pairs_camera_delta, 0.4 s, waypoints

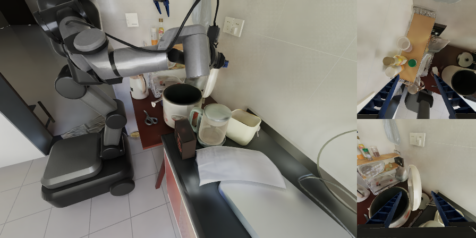R 150 -243 625, 37 -26 89, 92 23 -31, 80. L -101 -731 983, 21 51 83, 64 57 -51, 89. Camera 695, 2 -75 -66

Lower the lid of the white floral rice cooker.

R: position x=+15 y=-11 z=+33 rotation rx=+0.4 ry=-0.1 rz=-0.1 grip=-10 | L: position x=+0 y=+0 z=+0 rotation rx=+0.1 ry=+0.1 rz=+0.0 grip=+1
